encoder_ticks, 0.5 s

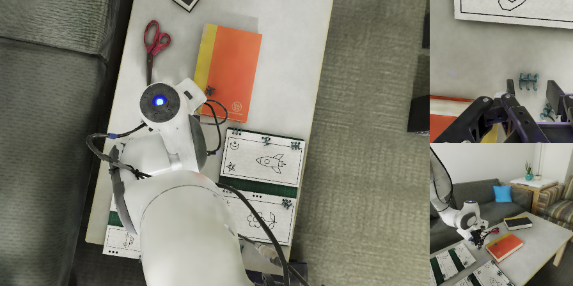R joints 16 87 0 -70 -1 159 20, 602 172 34, -1 0 -100, 8 100 0, 42. Camera 506 109 965, 5 -5 -100, 0 -100 5
2228,3038,2049,1250,2041,3852,2274,42

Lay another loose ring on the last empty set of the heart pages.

2228,3077,2049,1298,2041,3844,2273,42
